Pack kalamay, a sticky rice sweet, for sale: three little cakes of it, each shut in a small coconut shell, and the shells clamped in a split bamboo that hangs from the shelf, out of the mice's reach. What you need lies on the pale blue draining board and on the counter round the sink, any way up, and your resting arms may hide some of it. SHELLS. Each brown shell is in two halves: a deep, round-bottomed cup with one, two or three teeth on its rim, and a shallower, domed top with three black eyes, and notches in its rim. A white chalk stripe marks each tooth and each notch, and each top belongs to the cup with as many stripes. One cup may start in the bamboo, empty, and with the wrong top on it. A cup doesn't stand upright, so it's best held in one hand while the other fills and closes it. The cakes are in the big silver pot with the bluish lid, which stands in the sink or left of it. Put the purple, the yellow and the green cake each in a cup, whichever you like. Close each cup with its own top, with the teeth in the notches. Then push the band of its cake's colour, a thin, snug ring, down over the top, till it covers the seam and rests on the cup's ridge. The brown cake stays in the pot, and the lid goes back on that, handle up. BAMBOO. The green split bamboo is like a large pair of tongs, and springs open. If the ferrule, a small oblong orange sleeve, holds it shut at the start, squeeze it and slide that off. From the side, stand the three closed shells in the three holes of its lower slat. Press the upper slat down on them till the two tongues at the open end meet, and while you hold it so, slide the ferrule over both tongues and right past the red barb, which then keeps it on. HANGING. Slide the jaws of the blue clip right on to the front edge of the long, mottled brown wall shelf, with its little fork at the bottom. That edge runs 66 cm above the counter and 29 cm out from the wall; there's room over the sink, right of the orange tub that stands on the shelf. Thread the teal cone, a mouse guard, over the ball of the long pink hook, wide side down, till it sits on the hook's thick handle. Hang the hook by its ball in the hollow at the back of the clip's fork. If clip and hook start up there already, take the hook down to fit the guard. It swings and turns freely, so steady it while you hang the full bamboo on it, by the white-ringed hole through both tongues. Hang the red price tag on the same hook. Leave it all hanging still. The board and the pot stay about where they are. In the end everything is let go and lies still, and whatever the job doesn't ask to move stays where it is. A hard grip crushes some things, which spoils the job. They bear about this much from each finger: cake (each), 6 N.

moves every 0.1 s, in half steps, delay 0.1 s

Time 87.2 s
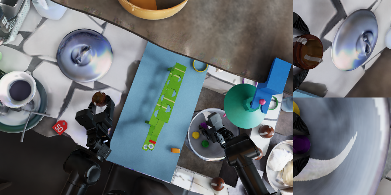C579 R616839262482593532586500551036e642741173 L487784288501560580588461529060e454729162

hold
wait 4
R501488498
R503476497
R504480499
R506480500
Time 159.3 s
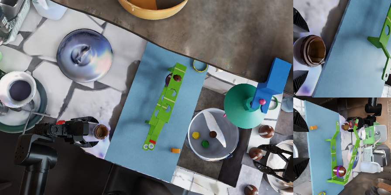C579 R625731233418544537542502591048e661721128 L486788252568573496501494400071e441720172

L510514501
L511514499
L506510500
L502506499502500501460
L500502500502500501460
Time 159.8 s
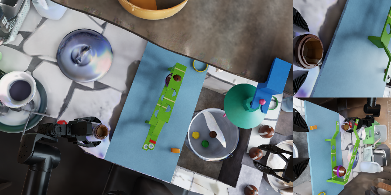C579 R625731233418544537542502591048e661721128 L488790252568574497501495400065e441721172

L500502500500500500460
L500502500499500502460
L500502500499500502460
L500502500500500500460
L498490499
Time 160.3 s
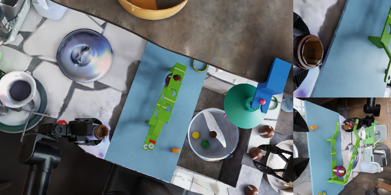C579 R625731233418544537542502591048e661721128 L488790252568574497501495400059e442720172

L499478498
L500478500
L502476501
L502472501
L502476501
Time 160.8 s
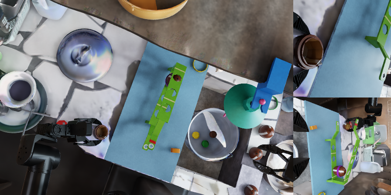C579 R625731233418544537542502591048e661721128 L488785252568574497501495400059e441719171

L500490500
hold
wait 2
R503508505e501502504
R507528514496504499500e498508508
R511560528490512497500e492518514
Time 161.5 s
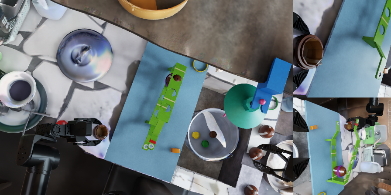C579 R626733234419545537543503590048e660723129 L488784252568574497501495400059e441719170

R513590538486516496500e482530520
R507618543485518496500e478538527
R501640544481518493500e473542532
R488660538476514490500e471544540
R473672534475510485500e468544545
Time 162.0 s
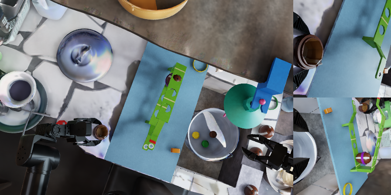C579 R628765244429558541557512582048e655731135 L488784252568574497501495400059e441719170

R458678526476506481500e465544549
R446676517477500476500e462542550
R440666507478496472500e462538552
R437650502483490469500e464532553
R440632499488486468500e464528551
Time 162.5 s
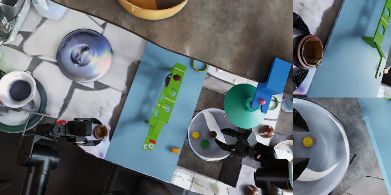C579 R617809248447580529560512579048e646740147 L488784252568574497501495400059e441719170

R447612499490484468500e467522549
R455590499494482469500e472518544
R467566502499484473500e476512535
R477546502499488481500e483508527
R487526503499492489500e489504518
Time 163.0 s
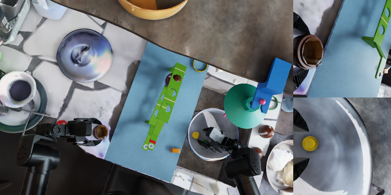C579 R607830248466592519551501586048e640745157 L488784252568574497501495400059e441719170

R495510503502496494500e496502507
hold
hold
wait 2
R496510501
R493520502
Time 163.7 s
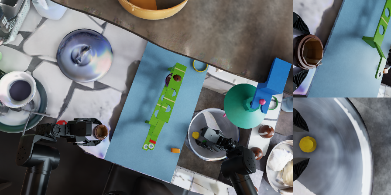C579 R607832248468593519549499587048e638745158 L488784252568574497501495400059e441719170

R494518500
R495516503
R495518505
R493518502
R495516505
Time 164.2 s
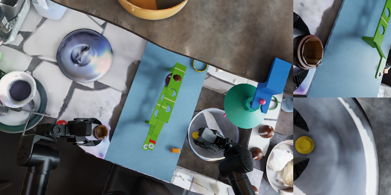C579 R605837248468593519549499587048e637746160 L488784252568574497501495400059e441719170

R494514507
R493514504
R495512503
R497506503499500502495
R499502504499500502495
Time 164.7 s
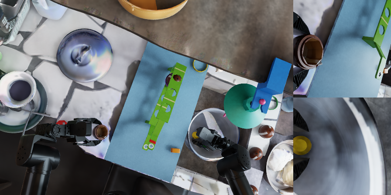C579 R604840249468593518549500587047e635746161 L488784252568574497501495400059e441719170

R499500502500502500495
R499500502500502500495
R498498501500500500495
R498498501500500500495
R499498502500500500495
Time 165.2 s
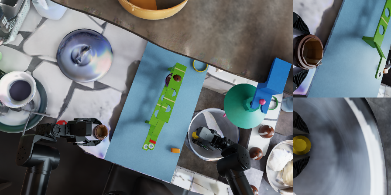C579 R604840249468593519549500587039e635746161 L488784252568574497501495400059e441719170

R499498502500500500495
hold
hold
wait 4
R500488500
R502478499
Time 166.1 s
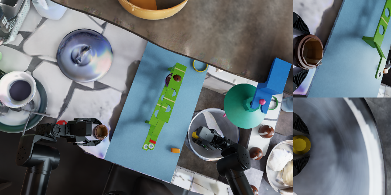C579 R604838249468593518550500587036e635746161 L488784252568574497501495400059e441719170

R505482497
R508484494
R506478493
R505484497
R503494497
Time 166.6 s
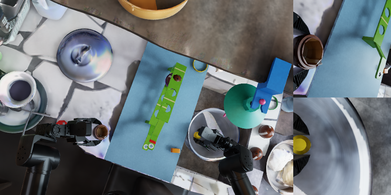C579 R605833249468593519549500587036e637746160 L488784252568574497501495400059e441719170

R503502495
R503502497
R503502497
R503502497
R503502497
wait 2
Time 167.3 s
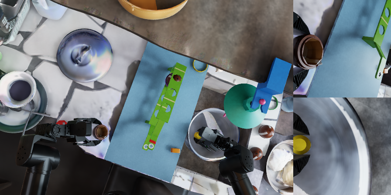C579 R605833249468593519549500587036e639745159 L488784252568574497501495400059e441719170

hold
R508492502499502502500e505498497
R527468509502506507500e520490493
R551430519505510514500e541480484
R576388526508510519500e559468478
R587346531513510522500e573456474
R588310529517504521500e580444469
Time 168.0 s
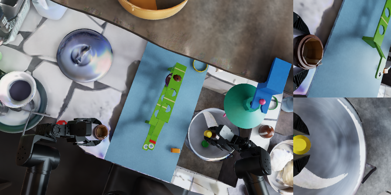C579 R618812252456587524555505583036e649738155 L488784252568574497501495400059e441719170

R574282517520496518500e583432468
R550266497521486514500e581422467
R524262473520476509500e575414466
R496278451517468505500e566410470
R474308433513464499500e557410473
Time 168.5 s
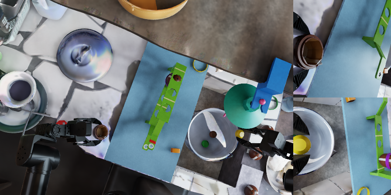C579 R628755248441575528541499591036e668720147 L488784252568574497501495400059e441719170

R460346422508464494500e545416477
R459386421504466491500e532428481
R466424433503474490500e522446485
R478458459502484494500e513468491
R490484483501494498500e505486497
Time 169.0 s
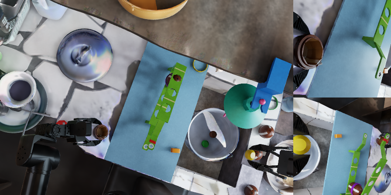C579 R619728231439578515517494598036e676704143 L488784252568574497501495400059e441719170

R497498497
hold
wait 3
L516494517504500499490e500506508
L559474559519500492490e503520528
L616442611536500482490e509538554
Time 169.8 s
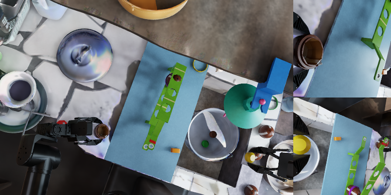C579 R619728230439578515517495598036e677702142 L492782257569572502502500400059e442721174

L660404641548500475490e515548576
L683364647555500471490e519550592
L689330632558500468490e523544601
L676314604556502467490e523532601
L647322569549502471490e521520592
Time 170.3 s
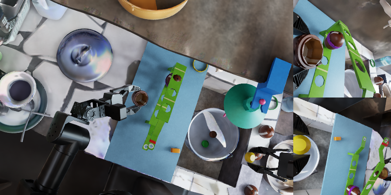C579 R619728230439578515516494598036e677702142 L535748291584544532510544411059e446730192

L609354541537502477490e518512575
L566406517522502485490e513504547
L528462505509500496490e505502520
L508492502
hold
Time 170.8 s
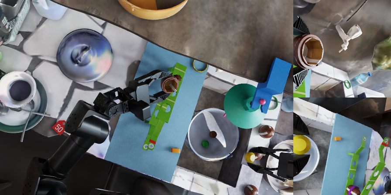C579 R619728230439578515516494598036e677702142 L550727297588528538516558420060e449733204

hold
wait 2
L504502499498500499490e503502503
L519508497493502496490e512508509
L544512489486506492490e524518519
L569518481478510490490e536524528
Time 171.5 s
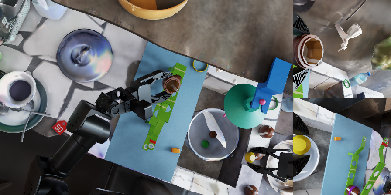C579 R619728230439578515516494598036e677702142 L554729296589528535516554417060e452735207

L593520468474516489490e546528539
L615518454472520489490e556528548
L632518437470526490490e564526554
L641514419469532494490e571522562
L644512401471536501490e576514567
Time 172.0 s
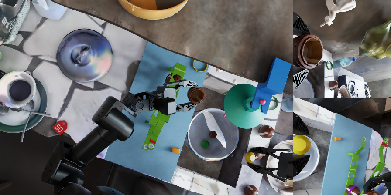C579 R619728230439578515516494598036e677702142 L583735283596528510502529404059e465740218

L640510382474538506490e579506568
L629512368477540510490e579498568
L610518361481542516490e577490568
L587522364487542519490e573484562
L564526374492538523490e566480556
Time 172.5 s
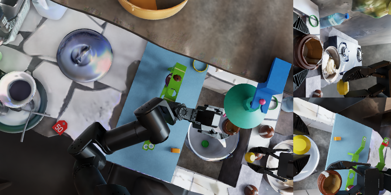C579 R619728230439578515516494598036e677702142 L612740250588537472467507406059e483740233

L543528391496532522490e556478548
L528526410499526520490e546478539
L515524436500520516490e534482527
L506514462500512508490e521490516
L502506484e507496506
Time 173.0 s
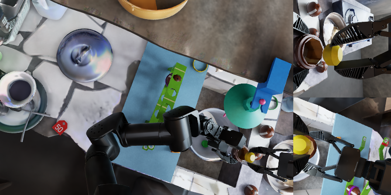C579 R619728230439578515516494598036e677702142 L619746231574549454448499415059e494736242

L501502496
hold
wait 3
R498512499
R496522501
R494520498
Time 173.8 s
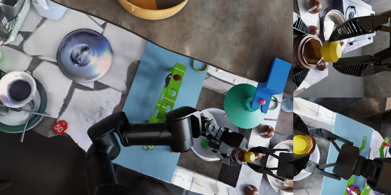C579 R618730230439578515516494598036e676703142 L619746230574549454448499415059e494735243

R496516499
R498516501
R496518501
R498516501
R498516501
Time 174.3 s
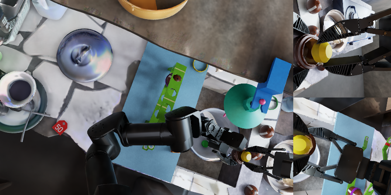C579 R617733231439578515516494599036e676704141 L619746230574549454448499415059e494735243

R498516501
R498510499500500500509
R500504500500500500509
R502502501500500500507
hold
